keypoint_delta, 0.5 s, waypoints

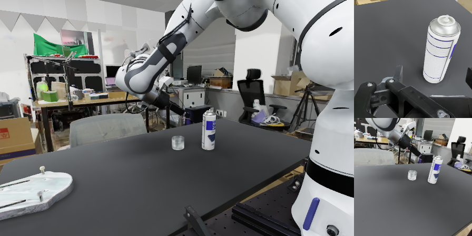R 45 191 846, 83 51 24, 26 3 -97, 87. Camera 358, 0 24 97, 100 0 0

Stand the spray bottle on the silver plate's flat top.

R532466486499519490491510479
